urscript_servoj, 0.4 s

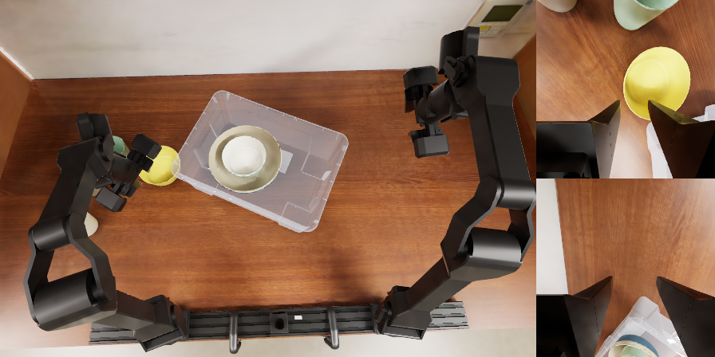R joints -9 111 109 -72 0 77, 424 -313 215, 29 -5 -96, -96 -8 -28, 50. L joints 18 101 70 -45 5 -40, 355 344 95, 25 -1 -97, 81 -54 22, 31. Camera 66 28 794, 36 -1 -93, -3 -100 0
servoj([-0.1519, 1.9369, 1.9107, -1.2535, 0.0061, 1.3432]) # right
rq_move(108) # right
servoj([0.3137, 1.7631, 1.2215, -0.7909, 0.0926, -0.6990]) # left
rq_move(162) # left

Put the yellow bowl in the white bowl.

rq_move(109) # right
servoj([0.3535, 1.7852, 1.1985, -0.7732, 0.1178, -0.7445]) # left
rq_move(160) # left
